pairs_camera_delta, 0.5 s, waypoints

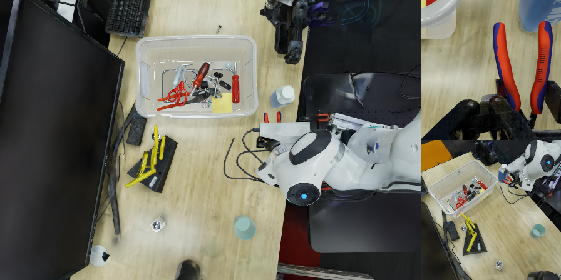R 211 -24 913, 0 -43 90, 100 -1 -1, 42. Camera 1029, -1 -5 -100

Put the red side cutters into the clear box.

position x=-35 y=-24 z=-105 rotation rx=-3.2 ry=-0.6 rz=+1.4 grip=-40
